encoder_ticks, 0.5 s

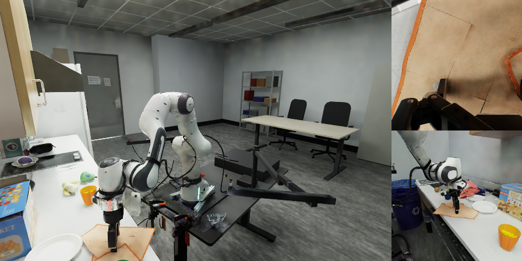R joints 11 18 -1 -125 2 145 42, 564 103 1, 5 2 -100, 55 83 4, 88. Camera 856 776 622, -74 -64 -23, -65 76 0
2179,2250,2034,625,2066,3703,2531,88

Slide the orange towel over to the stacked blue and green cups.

2169,2249,2027,613,2066,3706,2484,87
